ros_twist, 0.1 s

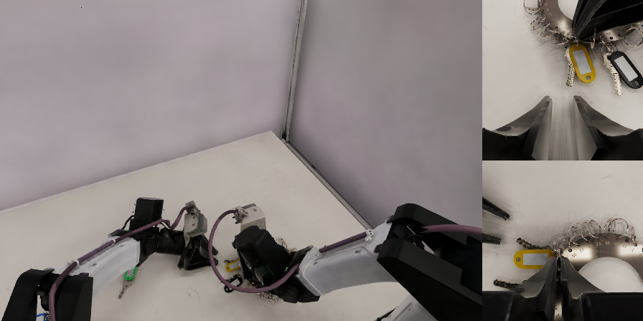R 331 -194 35, 82 -5 -57, -6 -100 0, 6. L 377 -127 19, -34 -88 -33, -94 35 3, 21. Camera -33 0 714, 67 -33 -66, -44 -90 0

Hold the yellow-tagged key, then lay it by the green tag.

right_twist: {linear: {x: 0.000, y: 0.000, z: 0.000}, angular: {x: 0.00, y: 0.00, z: 0.00}}
right_gripper: {position: 0.000}
left_twist: {linear: {x: -0.001, y: 0.000, z: -0.003}, angular: {x: 0.00, y: 0.00, z: 0.00}}
left_gripper: {position: 0.020}
